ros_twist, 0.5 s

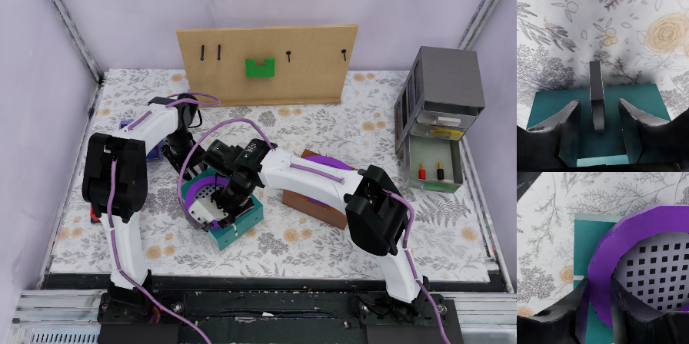R 196 103 108, -27 42 -86, 70 70 12, 20. L 346 204 47, 0 -1 -100, 63 -78 1, 38. Camera -173 12 972, 50 2 -87, 1 -100 -2

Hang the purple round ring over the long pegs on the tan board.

right_twist: {linear: {x: 0.000, y: 0.000, z: 0.000}, angular: {x: 0.00, y: 0.00, z: 0.00}}
right_gripper: {position: 0.000}
left_twist: {linear: {x: -0.001, y: -0.001, z: -0.001}, angular: {x: 0.00, y: 0.00, z: 0.00}}
left_gripper: {position: 0.038}
